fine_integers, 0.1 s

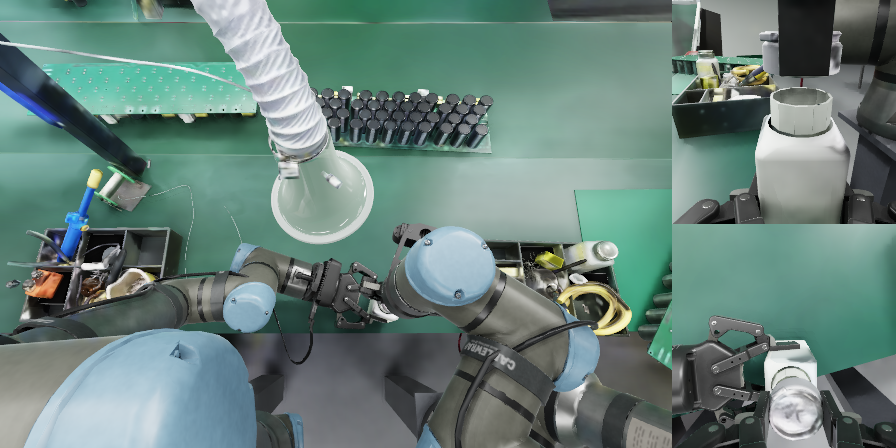R 252 -108 168, 0 0 -100, -28 -96 0, 42. L 251 -107 70, -27 -93 -24, -96 28 0, 52. Camera 189 -1 790, 32 0 -95, 0 -100 0
25225,-10844,16790,-31077,4458,26,4215,25137,-10747,6975,11536,-15273,8972,5200

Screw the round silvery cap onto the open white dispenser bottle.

25215,-10848,16799,-31068,4454,21,168,25172,-10958,5589,11531,-15267,8969,1167
